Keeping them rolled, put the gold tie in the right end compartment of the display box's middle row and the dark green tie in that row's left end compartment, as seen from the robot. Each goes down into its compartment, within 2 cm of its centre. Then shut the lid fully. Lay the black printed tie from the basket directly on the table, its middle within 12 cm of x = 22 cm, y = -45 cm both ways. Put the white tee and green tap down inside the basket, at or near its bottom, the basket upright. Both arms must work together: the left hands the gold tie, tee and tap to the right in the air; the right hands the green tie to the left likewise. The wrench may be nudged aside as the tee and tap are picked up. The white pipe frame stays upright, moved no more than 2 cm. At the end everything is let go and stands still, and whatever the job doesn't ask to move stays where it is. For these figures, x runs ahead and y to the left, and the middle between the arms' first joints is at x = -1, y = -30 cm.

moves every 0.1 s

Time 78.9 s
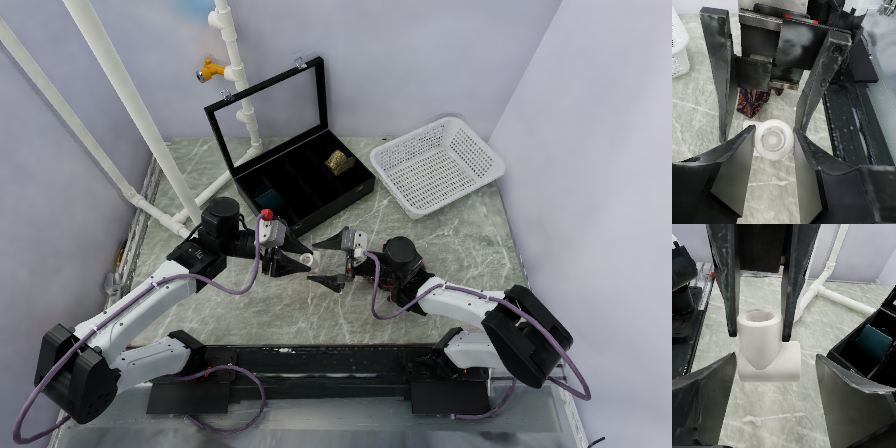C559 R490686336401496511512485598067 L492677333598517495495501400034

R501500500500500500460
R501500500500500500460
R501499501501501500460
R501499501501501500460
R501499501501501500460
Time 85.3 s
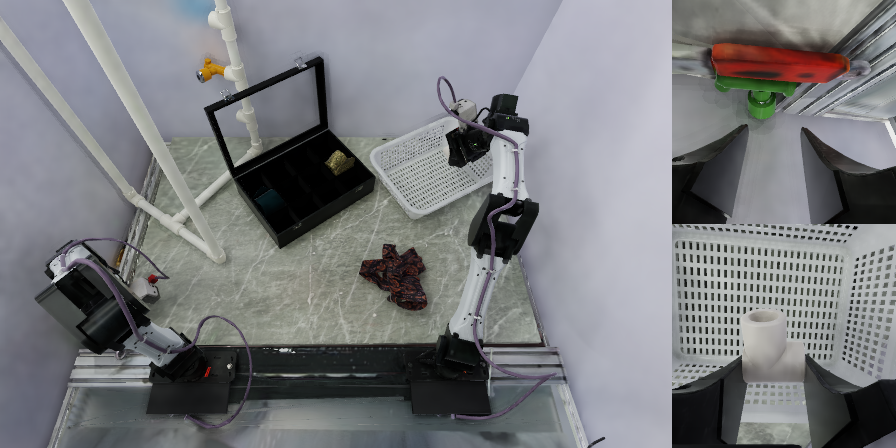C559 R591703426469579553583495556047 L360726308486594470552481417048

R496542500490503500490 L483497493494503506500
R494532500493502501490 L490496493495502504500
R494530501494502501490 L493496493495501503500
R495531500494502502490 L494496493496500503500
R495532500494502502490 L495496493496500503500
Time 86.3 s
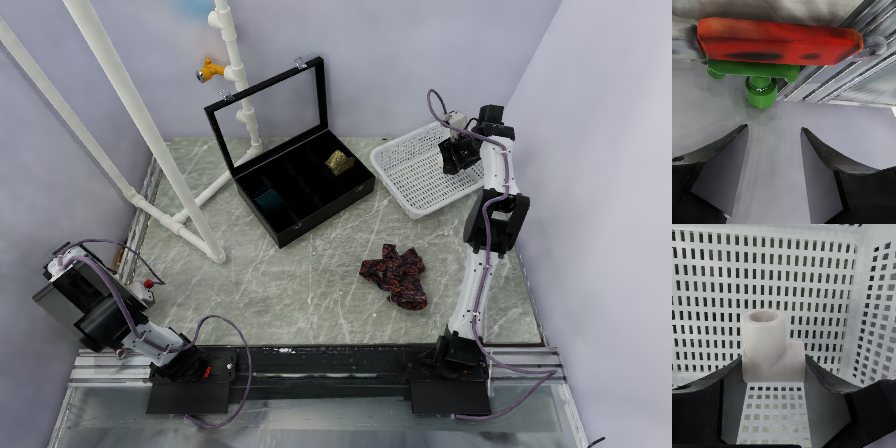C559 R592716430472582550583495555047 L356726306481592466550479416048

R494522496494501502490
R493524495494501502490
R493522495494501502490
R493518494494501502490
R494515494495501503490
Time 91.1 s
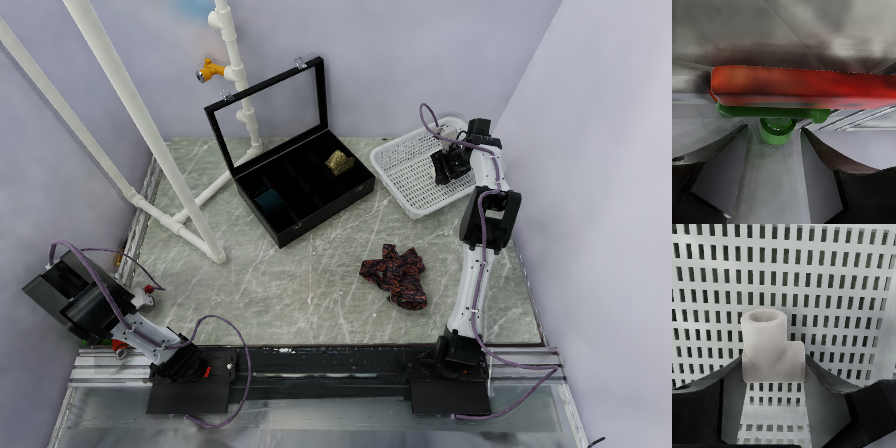C559 R590731431471584546584499555047 L353737306482593468551481416048

R500504500 L506506496
L503503498
R501498501
R501498501
R501498500
R500498500
R500498500
R500498500
R500498500
R500498500
hold
R500498500
R500498500
R501498500
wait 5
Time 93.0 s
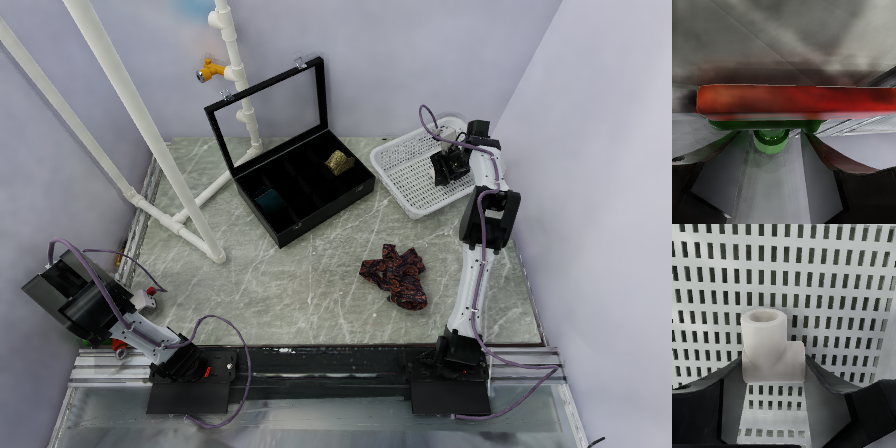C559 R590733431471584546584499554047 L354738306484593467551480416048

R500498500501500500518 L500500500500500500460
R500498500501500500518 L500500500500500500460
R500498500500500500517 L500500500500500500464
R500497501 L500500500500500500469
R500496501 L500500500500500500469
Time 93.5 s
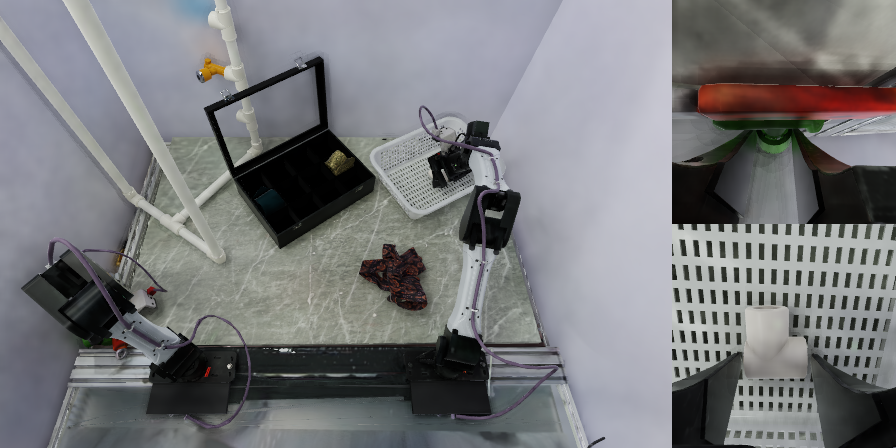C559 R590733431471584546584500554064 L354738306483593468551480416032

R500495501 L500500500500500500469
R500496501
R500496501
R500496501
R500497501
hold
R500494497
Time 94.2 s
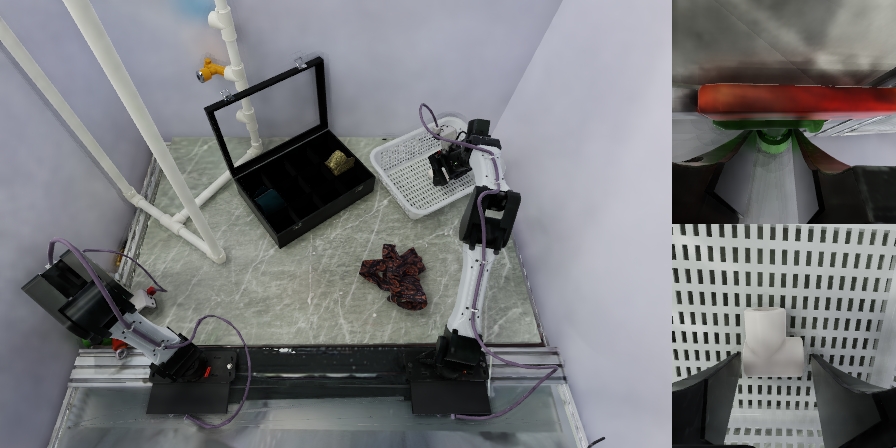C559 R590732432471584546584499554064 L354738306483593468551480416032

R500488495500500501500
R500475492 L501495500
R501463491 L501489500
R500451489503500501500 L502480501
R501443490505500501500 L504472501
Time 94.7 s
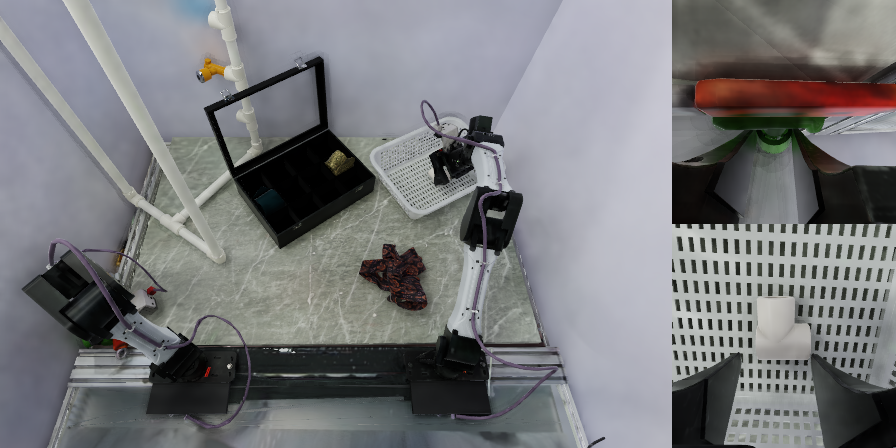C559 R589726429470584545584501554064 L354737305483593468551480416032

R500442489505500501500 L508464503
R501446488504500502500 L511460506
R502451487503500502500 L517460509501499500490
R502456484 L523462510
R499459480502498503500 L531466509504496498490
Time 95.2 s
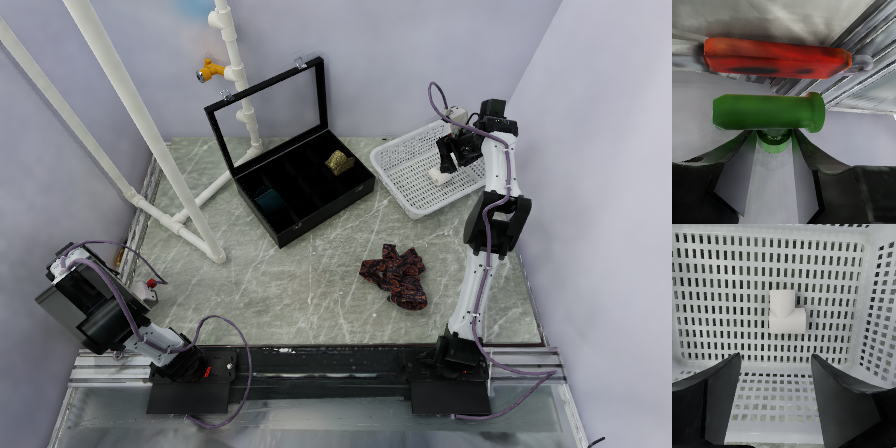C559 R589708426470582549584498554064 L359725308483594469549481415032

R496460477504497505500 L536468507507494496490
R489463472508494507500 L539472506510492495490
R485469468510492508500 L541474506512491494490
R482476469512491508500 L543477507514490493490
R480478476515490508500 L546478507514490492490
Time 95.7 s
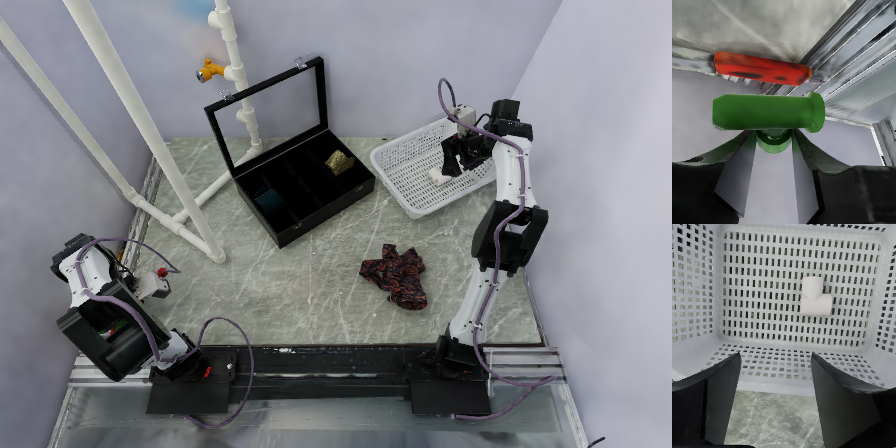C559 R584695413461576552581502558064 L372717310488597481553490416032

R477483480515489508500 L547480506514490491490
R474486481514489508500 L548481506514490491490
R471488482512489506500 L548483506513490490490
R467490482511490505500 L548484506513491489490
R465491482509490505500 L549486508511494488490
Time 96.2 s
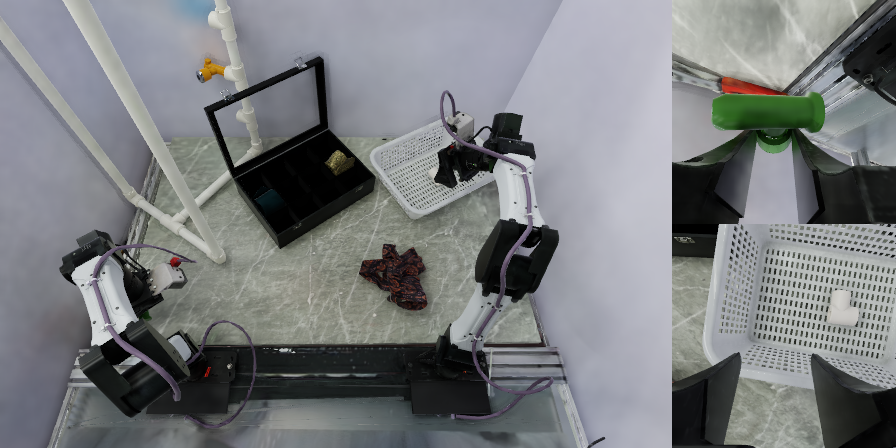C559 R575690403451567556576502565064 L387711313496600498557500418032

R461492481508490505500 L549487510510496487490
R462493481507490505500 L549488513508500487490
R463495480506491505500 L548489514507502486490
R463495478505492506500 L547488516507503487490
R462496477505492506500 L546487517507503487490
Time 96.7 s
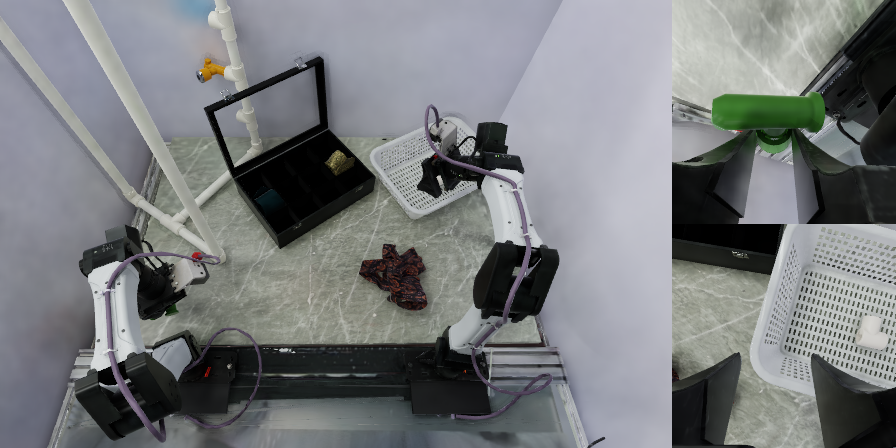C559 R561686395442561554568500573064 L404709317509599505551500414032

R462496477505492506500 L546485519508503487490
R463495478505492506500 L547484520508503486490
R464496479504492506500 L547484520508504486490
R465497479504493506500 L547483519508504485490
R464498478503493506500 L547482518508504484490
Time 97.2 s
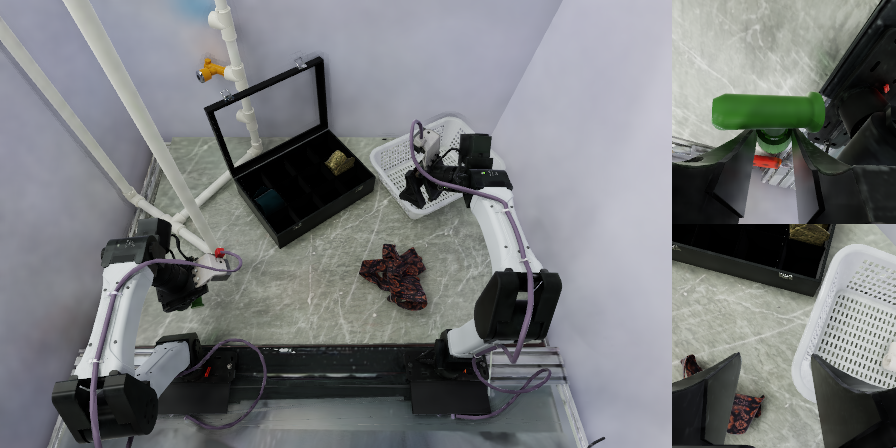C559 R547682385434555551561499579064 L419707321522597508540498408032

R464499477503493506500 L547480519509504482490
R464497477504493506500 L549478519509505480490
R464498477504492506500 L551476519509506478490
R466498476504491507524 L553475518509507476490
R468497475505489507524 L554474517509508475490
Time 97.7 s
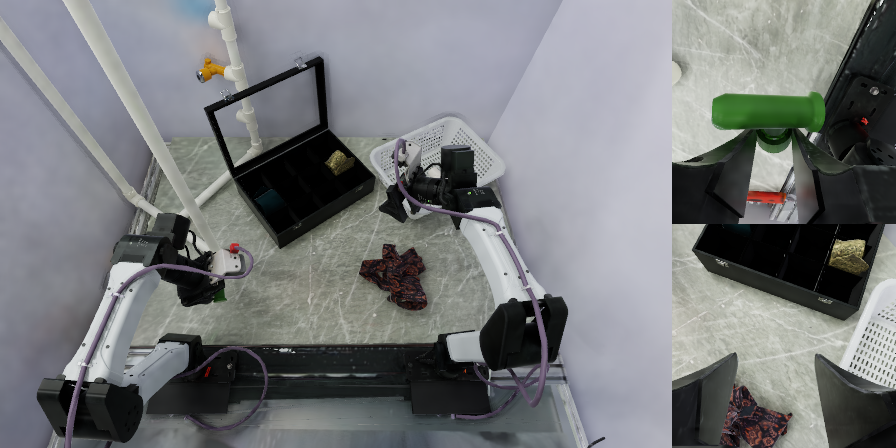C559 R533678375426548547552498585078 L434703324541591509529497404032

R471498473506486508518 L554474516509508475490
R472497471507483509500 L554472516509509474490
R472496468508480509500 L556470516509509473490
R471496466509478509500 L557469517509510473490
R471496465510477509500 L557468516509510473490
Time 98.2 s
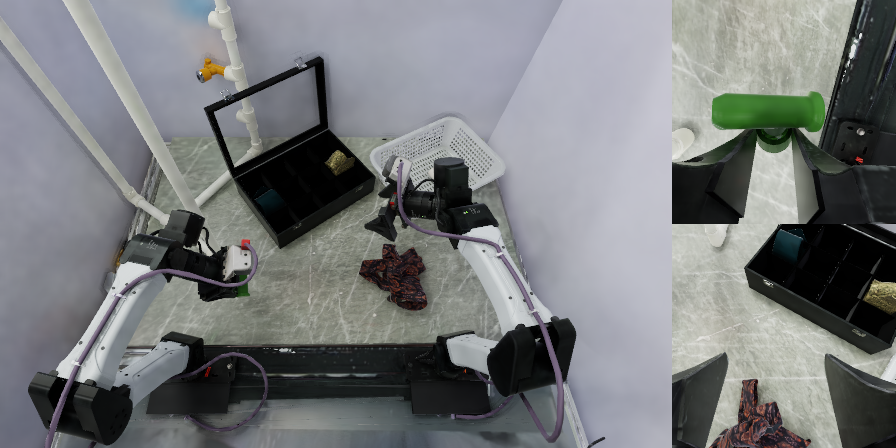C559 R524674363414537534535495593088 L450699326561579508517498401032

R472497465511477509500 L557468515508510473490
R473498465511477509500 L557468515507509472490
R474498465511477509500 L557469514505508472490
R474497465512477509500 L557470513503508472490
R474497465512477509500 L556472511502507473490
